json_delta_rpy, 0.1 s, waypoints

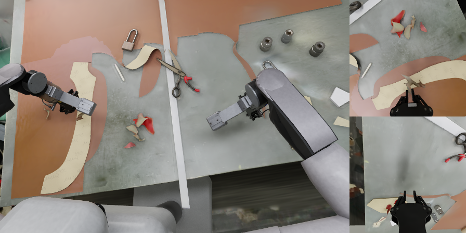R 399 -337 81, 13 -1 -99, 89 45 11, 24. L 419 275 71, 7 1 -100, -93 35 -6, 11. Camera 148 -206 852, 28 14 -95, 4 -99 -13

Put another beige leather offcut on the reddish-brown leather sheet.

{"right": {"position": {"x": -7.8, "y": 35.1, "z": -4.7}, "rotation": {"roll": -0.1, "pitch": 0.7, "yaw": -1.6}, "grip": 0.35}, "left": {"position": {"x": 15.5, "y": 23.2, "z": -0.5}, "rotation": {"roll": -0.4, "pitch": 3.7, "yaw": 0.5}, "grip": 0.00}}
